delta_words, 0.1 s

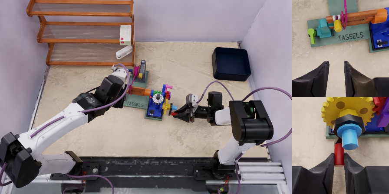R 155 921 415, -96 21 17, 18 1 98, 15. L -105 791 433, 22 68 70, 95 1 -31, 27. Camera 966, 1 88 48, 100 -1 0

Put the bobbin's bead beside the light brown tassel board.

R left 2 up 4 near 3 ccw 2 tipleft 2 close 15 L right 0 tipaway 0 open 1
